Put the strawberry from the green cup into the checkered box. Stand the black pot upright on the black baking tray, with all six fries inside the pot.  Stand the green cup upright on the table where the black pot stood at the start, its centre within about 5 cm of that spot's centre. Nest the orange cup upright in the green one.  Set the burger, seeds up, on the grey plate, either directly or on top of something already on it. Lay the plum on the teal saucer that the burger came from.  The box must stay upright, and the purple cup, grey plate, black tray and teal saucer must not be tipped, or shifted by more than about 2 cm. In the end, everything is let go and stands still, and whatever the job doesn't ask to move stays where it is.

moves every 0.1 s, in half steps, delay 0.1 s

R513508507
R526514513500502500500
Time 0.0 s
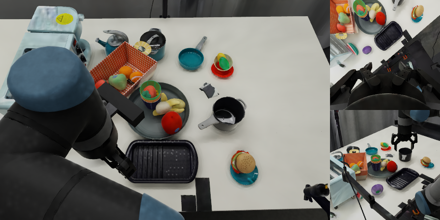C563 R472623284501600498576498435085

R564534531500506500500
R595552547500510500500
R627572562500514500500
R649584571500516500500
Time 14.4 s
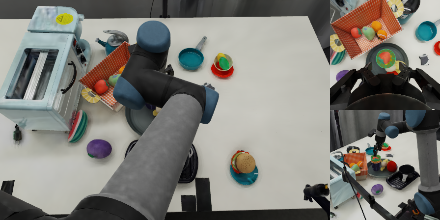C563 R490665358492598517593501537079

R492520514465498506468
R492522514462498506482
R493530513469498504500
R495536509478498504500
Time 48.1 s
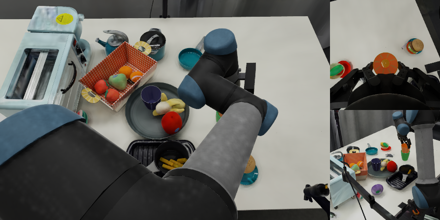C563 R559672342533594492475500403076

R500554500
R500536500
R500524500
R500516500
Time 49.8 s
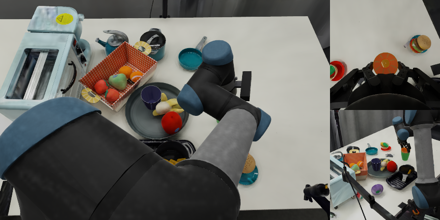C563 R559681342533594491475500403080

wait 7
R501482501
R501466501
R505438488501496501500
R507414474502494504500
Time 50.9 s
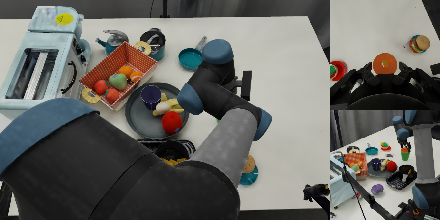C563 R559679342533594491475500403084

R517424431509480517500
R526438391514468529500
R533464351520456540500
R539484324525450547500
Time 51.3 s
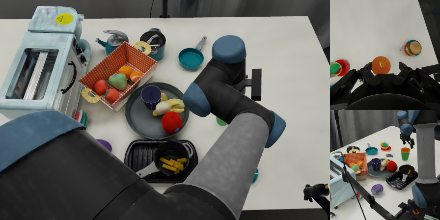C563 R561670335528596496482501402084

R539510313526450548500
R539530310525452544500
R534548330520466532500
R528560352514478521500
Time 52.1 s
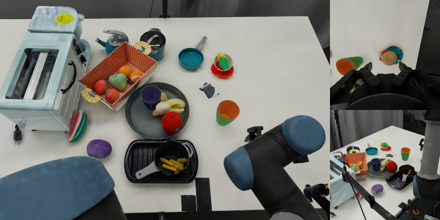C563 R569676299500599514507514401084

R502514483
R501508493
R500506497
R499504499
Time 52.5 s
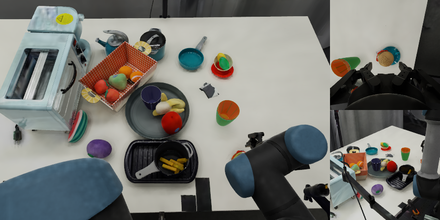C563 R570678296500599514507514401084

R500504500
hold
hold
hold
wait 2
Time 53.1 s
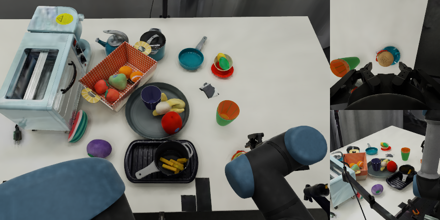C563 R570679296499599514507514401084

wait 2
R499514507
R499532513
R499550513
R499566513
R498570509
R497568506
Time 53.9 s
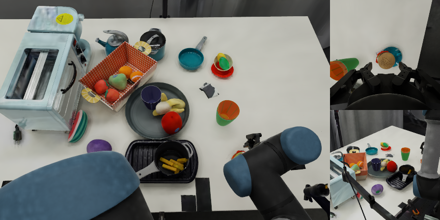C563 R570684298500599514507514401084

R496560502
R497552500
R496538499500500500460
R496526499500500500460
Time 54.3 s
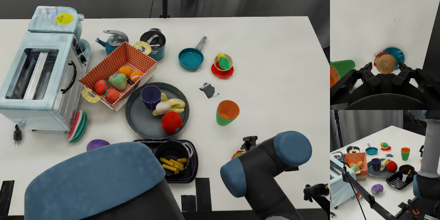C563 R570691298500599514507514401084

R496516499500500500460
R499508499
R499504499499500501460
R497498497499500501460
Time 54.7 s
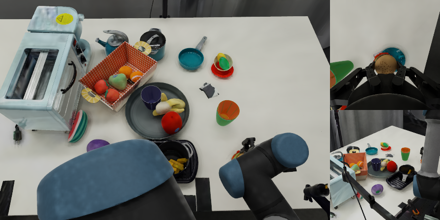C563 R570693298500599514507514401063

R496498496499500501460
R497498497499500501460
R497498497
hold
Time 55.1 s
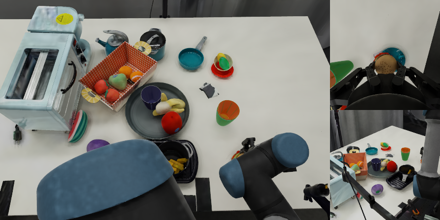C563 R570693298500599514507514401063

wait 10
R499482499
R499464499
R499416499
R499372499
R479344511499496499490
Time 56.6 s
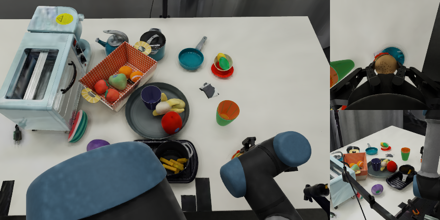C563 R570689298499599514507514401063

R460328520499494499490
R414356541497480497490
R375388559496468496490
R340428573494458495490
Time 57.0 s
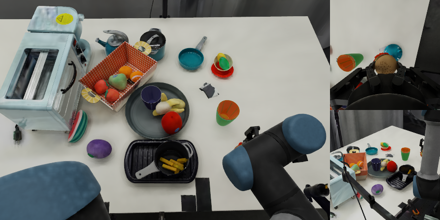C563 R565672300498599513510513401063

R318458583493452496490
R304478589491450495490
R297490591491448495490
R294496591491448495490
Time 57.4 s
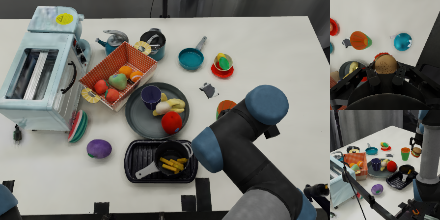C563 R545666310498600510529510405063

R293498592491448495490
R293500592491448495490
R293500592491448495490
R293500592490448496490
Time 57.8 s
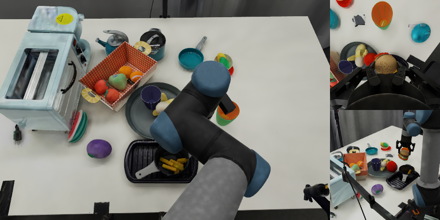C563 R520666322498600506549506413063

R296502592490448496490
R315524583491452498490
R335548574493458496490
R379590555496470499490
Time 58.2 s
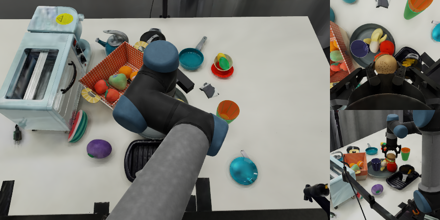C563 R496667333499600501566502425063

R418624536497480497490
R453628522499490499490
R475624510
R487598505
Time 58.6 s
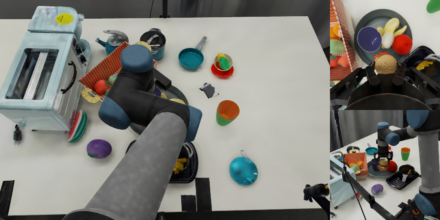C563 R485679338500600500573500432063

R494574500
R496554499
R499540499
R499528499
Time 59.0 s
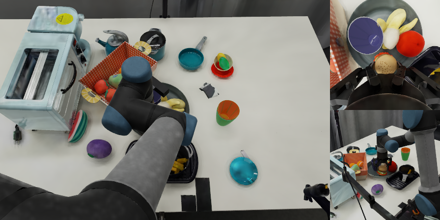C563 R484690338500600500573500432063

R499518499
R499510499
R500504497
hold
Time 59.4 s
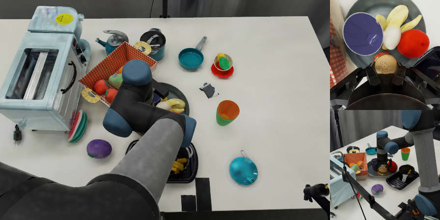C563 R483692339500600500573500432063

hold
hold
hold
R500498500500500500514
R500498500500500500513
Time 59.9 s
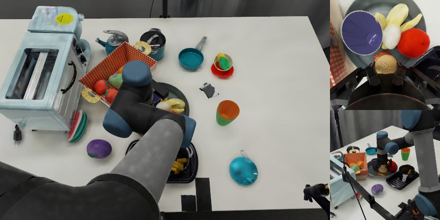C563 R483693338500600500573500432063

R500498500500500500513
R500498500500500500513
R500498503500500500513
hold
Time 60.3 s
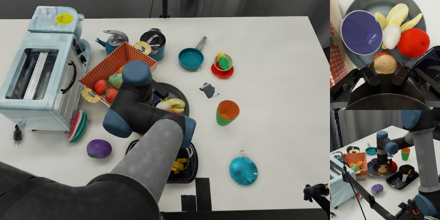C563 R483693338500600499573500432076

hold
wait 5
R500484500
R499466499
R494428495
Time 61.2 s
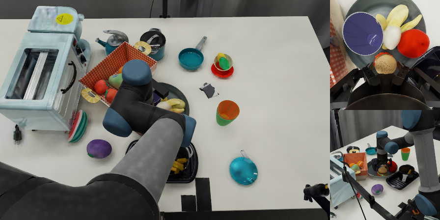C563 R483692338500600499574500432075

R490394493
R461398472500522500509
R431410453500544500509
R392446425500572500509
